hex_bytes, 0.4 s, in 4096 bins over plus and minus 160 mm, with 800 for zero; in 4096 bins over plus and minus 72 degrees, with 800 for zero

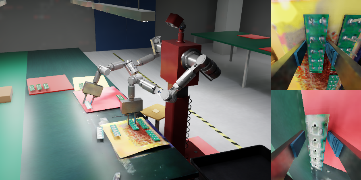R -379 824 1954, -37 92 -15, 86 40 31, 50. L -26 835 1647, 0 100 1, 94 0 34, 41. Camera 860, 0 34 94, 100 0 0

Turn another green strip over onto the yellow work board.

7EE7F57F77FE8088015867FA7FD8137F68027FF37B
